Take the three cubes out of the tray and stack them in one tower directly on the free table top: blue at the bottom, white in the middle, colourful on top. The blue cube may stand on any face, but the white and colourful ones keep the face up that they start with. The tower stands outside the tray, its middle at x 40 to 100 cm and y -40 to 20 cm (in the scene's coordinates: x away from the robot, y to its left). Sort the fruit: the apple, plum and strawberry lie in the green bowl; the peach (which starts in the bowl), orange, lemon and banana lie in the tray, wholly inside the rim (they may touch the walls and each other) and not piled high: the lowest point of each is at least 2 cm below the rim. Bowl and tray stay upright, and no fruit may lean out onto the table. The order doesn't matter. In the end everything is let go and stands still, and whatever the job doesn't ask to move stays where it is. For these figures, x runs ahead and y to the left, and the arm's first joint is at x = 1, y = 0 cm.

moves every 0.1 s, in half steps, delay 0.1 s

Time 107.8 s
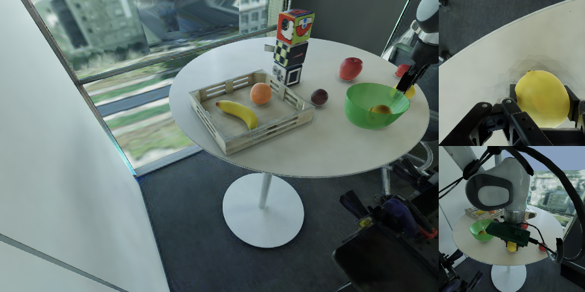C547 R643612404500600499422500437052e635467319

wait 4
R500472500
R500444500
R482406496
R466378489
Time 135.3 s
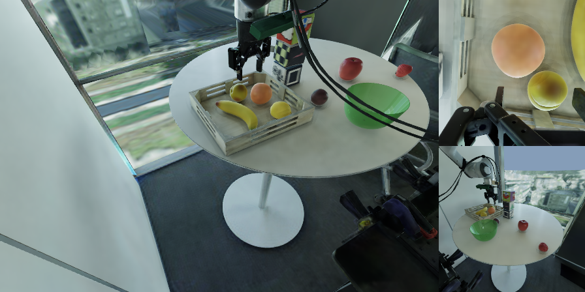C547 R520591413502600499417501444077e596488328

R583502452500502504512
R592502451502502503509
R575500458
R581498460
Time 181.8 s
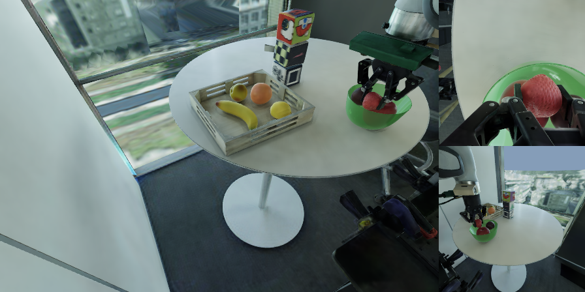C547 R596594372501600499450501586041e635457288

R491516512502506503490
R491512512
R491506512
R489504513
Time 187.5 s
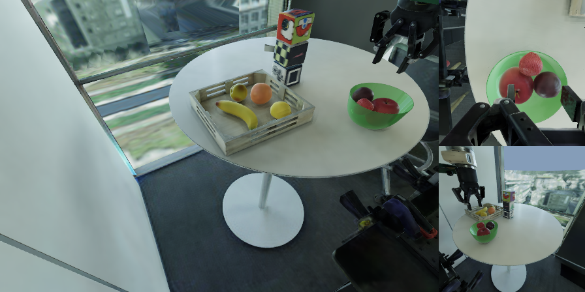C547 R595569374501600500452501588055e643456274

hold
hold
hold
hold
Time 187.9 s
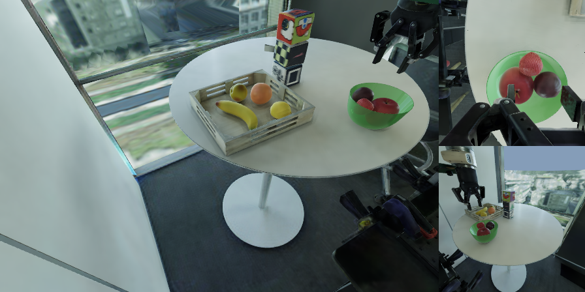C547 R595569374501600500452501588055e643456274

done
